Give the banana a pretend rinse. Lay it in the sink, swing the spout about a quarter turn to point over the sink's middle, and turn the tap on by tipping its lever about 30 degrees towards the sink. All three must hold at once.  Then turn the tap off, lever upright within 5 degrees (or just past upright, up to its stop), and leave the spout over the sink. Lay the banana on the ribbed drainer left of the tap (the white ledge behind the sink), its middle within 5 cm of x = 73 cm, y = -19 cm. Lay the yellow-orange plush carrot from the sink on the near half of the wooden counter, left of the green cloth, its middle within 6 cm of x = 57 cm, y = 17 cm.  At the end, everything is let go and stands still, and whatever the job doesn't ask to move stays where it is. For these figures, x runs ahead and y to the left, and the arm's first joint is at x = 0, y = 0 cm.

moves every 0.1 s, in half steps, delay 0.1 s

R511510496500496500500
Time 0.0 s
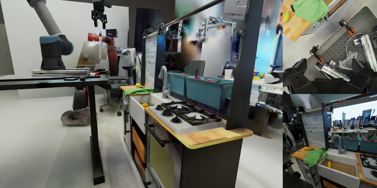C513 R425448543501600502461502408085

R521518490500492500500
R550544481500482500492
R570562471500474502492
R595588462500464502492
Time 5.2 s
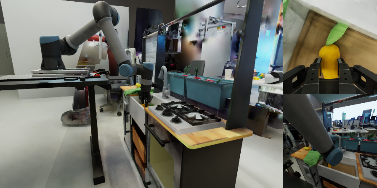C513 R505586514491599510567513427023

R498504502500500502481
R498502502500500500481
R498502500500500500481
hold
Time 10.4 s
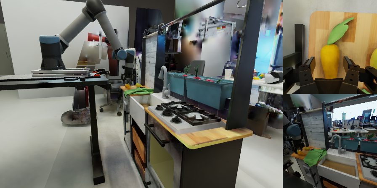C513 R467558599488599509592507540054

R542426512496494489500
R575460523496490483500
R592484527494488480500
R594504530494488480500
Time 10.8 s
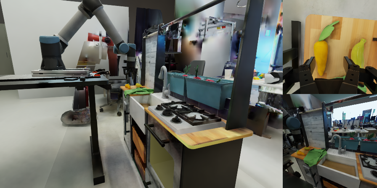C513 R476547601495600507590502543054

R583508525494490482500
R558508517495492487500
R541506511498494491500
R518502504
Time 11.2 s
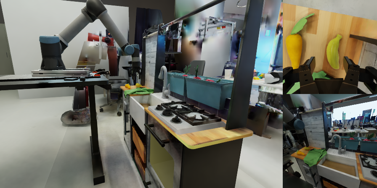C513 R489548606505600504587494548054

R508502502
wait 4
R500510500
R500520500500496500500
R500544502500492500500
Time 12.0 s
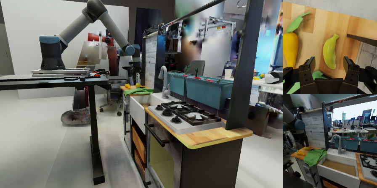C513 R491549606506600504587493549054

R501558504500490500500
R503564505500494500500
R503558505
R501542504
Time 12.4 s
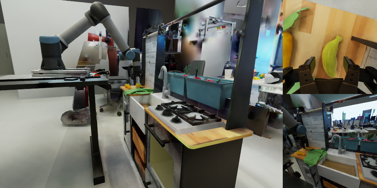C513 R491559606506600504584493553054

R499530504
R500514502500500500460
R500508502500500500460
R500502502500500500460
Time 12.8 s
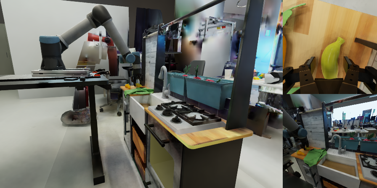C513 R491564607506600504584493553046

R500502502500500500461
R500500502500500500472
R500500502500500500472
R498500502500500500472
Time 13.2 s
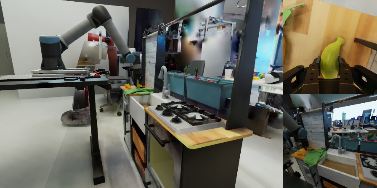C513 R491564607506600504584493553028

hold
R496486499
R492474498
R487440493
R484416490
R490402465
R494408443500504500490
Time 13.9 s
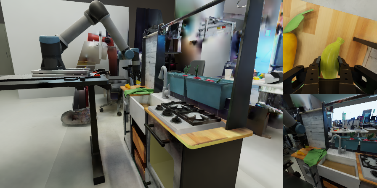C513 R489554606505600504584493553027

R510440400500506502490
R520466375498510502490
R529490353498510502490
R529492353500512502490
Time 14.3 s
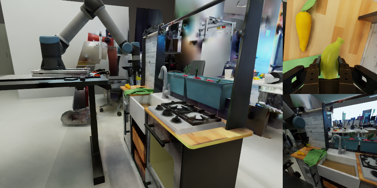C513 R490545588504600503586495550027

R530494349500510502490
R532494349500510502490
R530496349498510502490
R530496351500512502490
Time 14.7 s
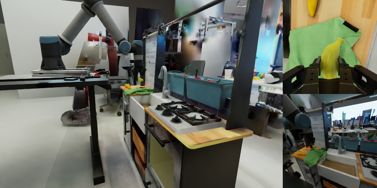C513 R496545561503600502590497544027

R530496351500512502490
R530494351500512502490
R531500353498510502490
R529506355498510502490
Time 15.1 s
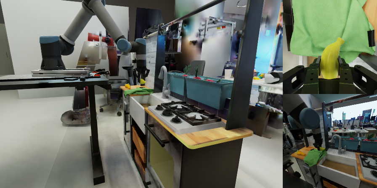C513 R501545535502600501593498538027

R525534372500508502490
R521556388500508502490
R514586429
R510598455
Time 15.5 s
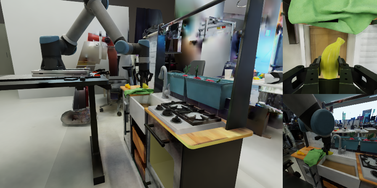C513 R505551513500600500594500533027

R504606484
R502606490
R500590498
R500578498
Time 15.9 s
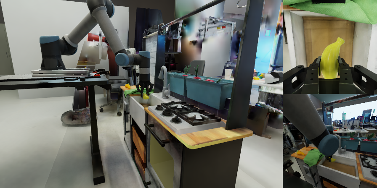C513 R506570510500600500595500533027

R500560498
R500554498
R502538498
R503530497
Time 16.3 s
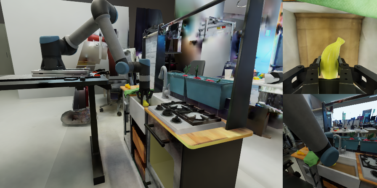C513 R506581510500600500595500533027

R503516497
R500508498
hold
hold
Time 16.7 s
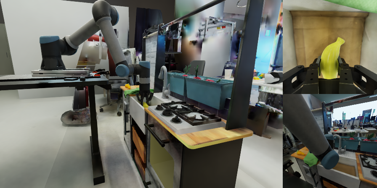C513 R506584510500600500595500533027

hold
R502504498500502500527
R502506498500502500527
R502508498500502500527
R500504498500500500521
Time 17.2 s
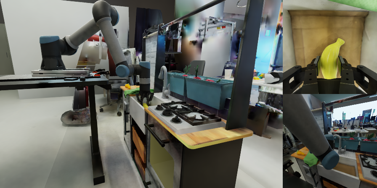C513 R506585510500600500595500532040

R500490498500500500509
R500476498
R500440498
R500414498
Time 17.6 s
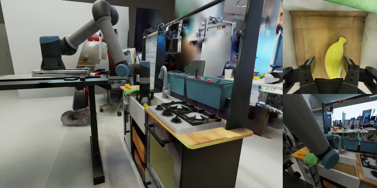C513 R506583510500600500595500532054

R502386498
R502380498
R510370502503496495500
R515364506509494490500
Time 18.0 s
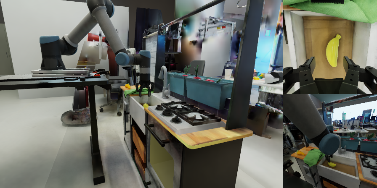C513 R506564510500600500595500532054

R526356512514490483500
R530352513517490479500
R533350516519488478500
R533350516519488478500
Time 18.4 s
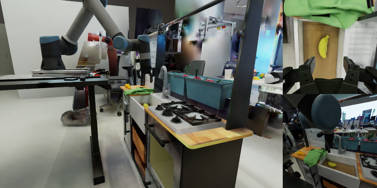C513 R511539512510599509592487537054

R539356519519488478500
R547360519517488479500
R565390523514490483500
R580414528511492486500
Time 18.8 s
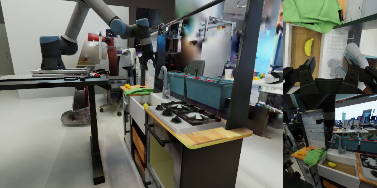C513 R518515515521595522586471541054

R587468532506496493500
R587502532
R562544524
R541556518
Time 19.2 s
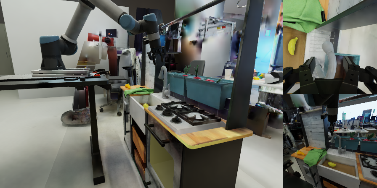C513 R533510521525593526584466542054

R516564512
R510562509
R503548505
R501536504
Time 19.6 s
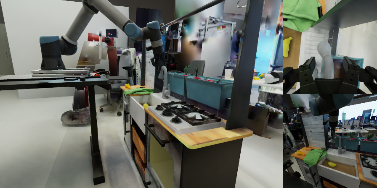C513 R537520522525593526584466542054

R499518504
R500510502
hold
hold
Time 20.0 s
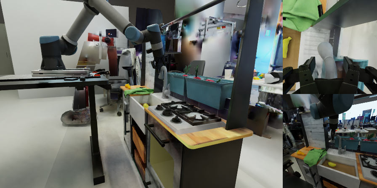C513 R537523523525593526584466542054

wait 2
R485502501498500502500
R473502500
R458500497493502503500
R450498493491502502500
R452494487489502504500
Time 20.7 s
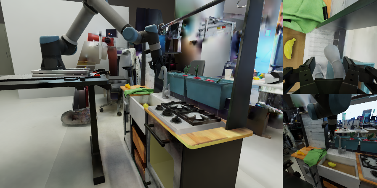C513 R532525522523594523585468543054

R458494486489500502500
R469492483491500502500
R469494483492500500500
R470492477491500502500
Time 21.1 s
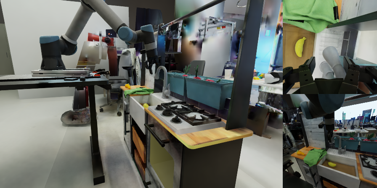C513 R524525520521596517586473544054

R467492472489500502500
R469492466489502502500
R469492464491502502500
R475492464491502502500
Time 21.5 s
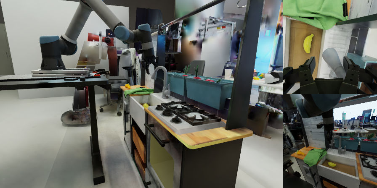C513 R519525516520597512586477545054

R479492465491500502500
R484494463491500502500
R486494462491500502500
R488494454489502502500
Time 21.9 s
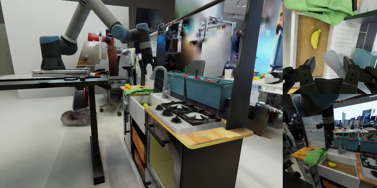C513 R515525510518598507587481546054

R489494448489502504500
R492492453491502502500
R496492464493500503500
R498494481
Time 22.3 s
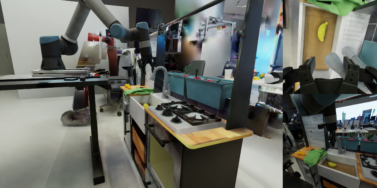C513 R513525502515599501588486546054

R500494490
R501494496
R501494496
R501494496
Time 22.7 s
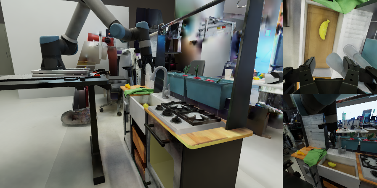C513 R513525500515599500587487547054

R500496498
hold
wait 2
R496486501
R489474502
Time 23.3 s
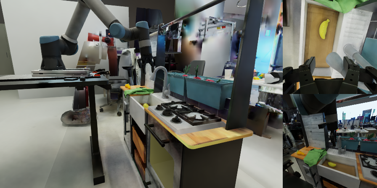C513 R513524500515599499587487547054

R477444501
R469424499502500498500
R483424474512504494500
R503440451518506492500
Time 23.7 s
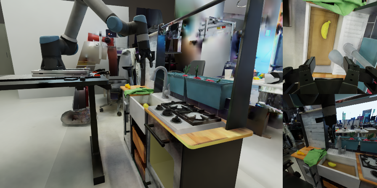C513 R509514500516599500587486546054

R536474414531510489500
R554492397538510486500
R575524398543512481500
R580544418541512481500
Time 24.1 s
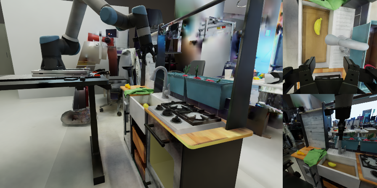C513 R515509485524595518588471537054

R578576464535510481500
R574592498531508482500
R564604533522504484500
R561602540519504488500
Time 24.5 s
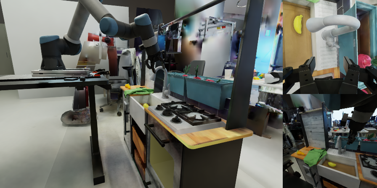C513 R529521479537586536585454524054

R549592544512502491500
R542584540510502494500
R532568532505500497500
R526558529
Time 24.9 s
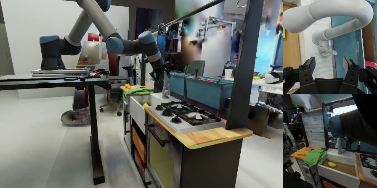C513 R538536486542581541583447519054

R521548525
R519546523
R514540520
R512534517
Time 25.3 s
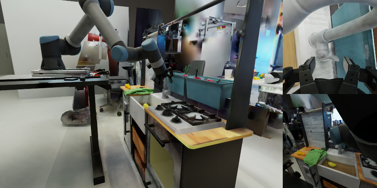C513 R542544489542580542583447518054

R506522512
R503514507
R499508504
R499506504
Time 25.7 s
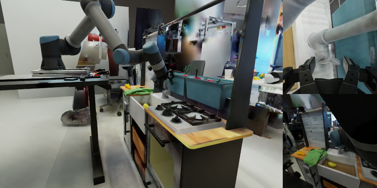C513 R543546491542580542583447518054

R499506504
R500506502
R500504502
hold
hold
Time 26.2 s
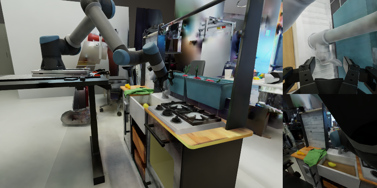C513 R543547491542580542583447518054

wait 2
R493500496
R485500494
R477500493
R477498491
R476500490
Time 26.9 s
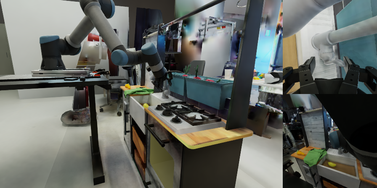C513 R540548491542580542583447518054

R476500488
R478500489
R482498490
R489496493
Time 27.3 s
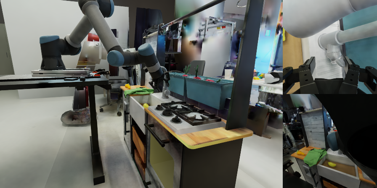C513 R536549489542580542583447518054

R495494495
R501494496
R501494496
R500494498
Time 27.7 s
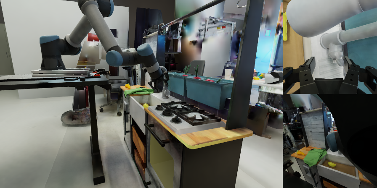C513 R535549489542580542583447518054

R500496498
hold
hold
hold
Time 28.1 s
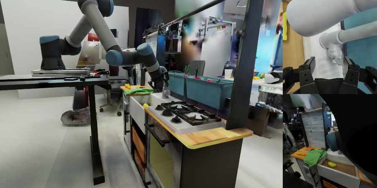C513 R535548488542580542583447518054

R495490495
R490480490
R475468484
R463464481
R456482488
R456504496
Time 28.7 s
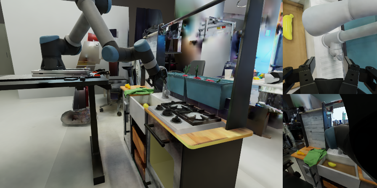C513 R531543486542580542583447518054

R481528504
R503534505
R525524508
R528510513
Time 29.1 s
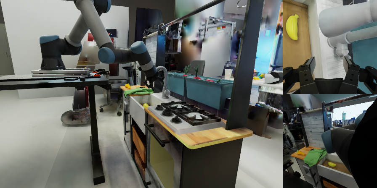C513 R528547486542580542583447518054

R532498513
R532498513
R528502513
R524504514
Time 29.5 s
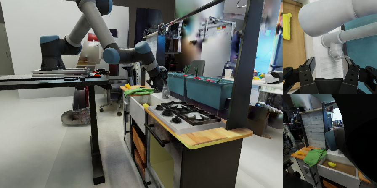C513 R533546487543580542582446518054

R512506509
R505508507
R499508504
R499508504
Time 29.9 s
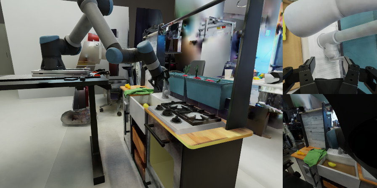C513 R536545488543580542582446518054

R499506504
R500506502
R500506502
R500504502
hold
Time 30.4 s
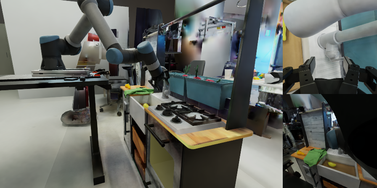C513 R536546489542580542583447518054

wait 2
R489502495
R478504489498502502500
R446506475491502502500
R424506462485504505500
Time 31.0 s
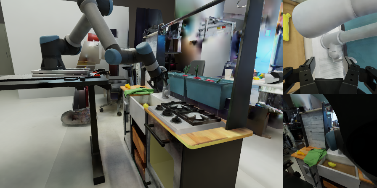C513 R533547488542581541583448518054

R400508455480502506500
R392510451478504507500
R386512478473504508500
R387514501469506511500
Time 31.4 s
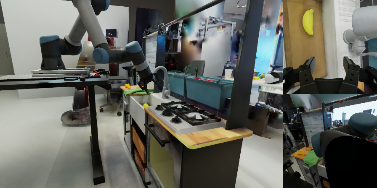C513 R515550481538587531586454523054

R405514548467504511500
R421514576469504511500
R452516602471504512500
R468520605474504515500
